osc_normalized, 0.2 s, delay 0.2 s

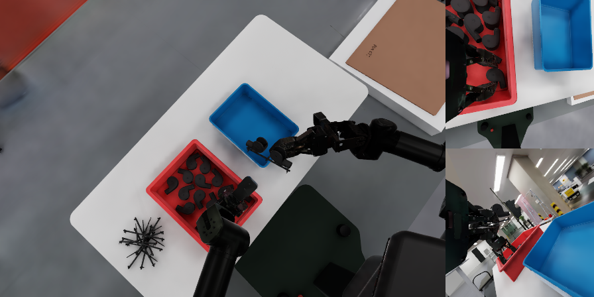R 422 -131 227, 59 80 -8, -56 33 -76, 3. L 412 39 31, -3 -35 -94, -100 9 0, 39. Camera 401 112 1098, 16 -16 -97, -75 -66 -2

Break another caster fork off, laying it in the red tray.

[0.000, 0.000, 0.000, 0.000, 0.000, 0.000, 1.00, 0.002, 0.000, 0.000, 0.000, 0.000, 0.000, 0.37]
